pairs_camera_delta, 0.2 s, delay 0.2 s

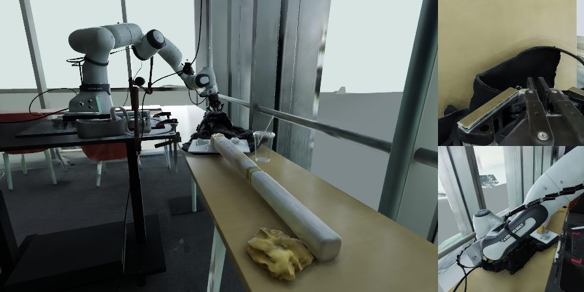R -11 -219 1740, 22 93 30, 97 -24 3, 10. Camera 372, 0 -96 -28

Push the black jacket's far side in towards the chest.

position x=+32 y=+22 z=-6 rotation rx=+2.0 ry=+2.2 rz=-6.5 grip=-10
